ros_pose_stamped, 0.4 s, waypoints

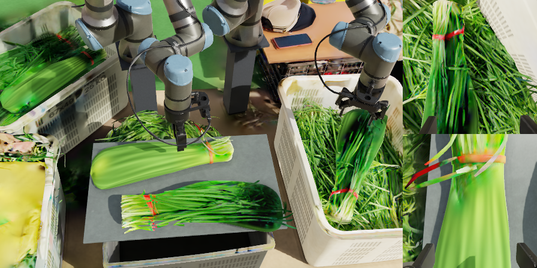R 448 -168 416, 0 0 -100, 100 -4 0, 87. L 539 401 455, 0 0 -100, -65 -76 0, 88. Camera 1280 -354 1481, -61 19 -77, 27 96 3
right_pose: {position: {x: 0.4482, y: -0.1679, z: 0.4161}, orientation: {x: 0.722, y: 0.691, z: -0.001, w: 0.001}}
right_gripper: {position: 0.0875}
left_pose: {position: {x: 0.5389, y: 0.4011, z: 0.4549}, orientation: {x: 0.939, y: -0.344, z: 0.000, w: 0.000}}
left_gripper: {position: 0.0876}

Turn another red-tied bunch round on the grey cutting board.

right_pose: {position: {x: 0.4477, y: -0.1811, z: 0.3372}, orientation: {x: 0.719, y: 0.695, z: 0.015, w: 0.015}}
right_gripper: {position: 0.0876}
left_pose: {position: {x: 0.5389, y: 0.4011, z: 0.4549}, orientation: {x: 0.939, y: -0.344, z: 0.000, w: 0.001}}
